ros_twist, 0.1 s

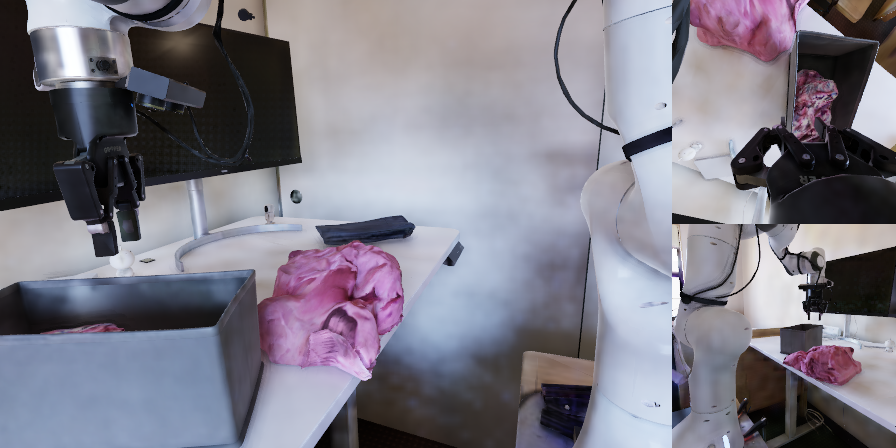R 556 224 179, -1 0 -100, -49 87 0, 55. Camera 133 512 291, 44 -87 -23, -90 -44 -4

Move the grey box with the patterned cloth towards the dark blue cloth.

twist: {linear: {x: -0.004, y: -0.001, z: -0.121}, angular: {x: 0.00, y: 0.00, z: 0.00}}
gripper: {position: 0.055}
